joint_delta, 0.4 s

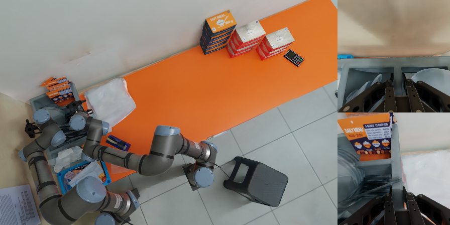R joints -38 -127 -72 -48 74 50, 663 221 192, 45 13 -88, 1 -99 -14, 27. L joints -74 -111 -91 -62 112 287, 623 452 188, -1 39 -92, 100 0 -1, 24. Camera 181 -168 1485, 20 -8 -98, -41 -91 0

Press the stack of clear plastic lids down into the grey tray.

R506459534506495507473 L520475500538499520476
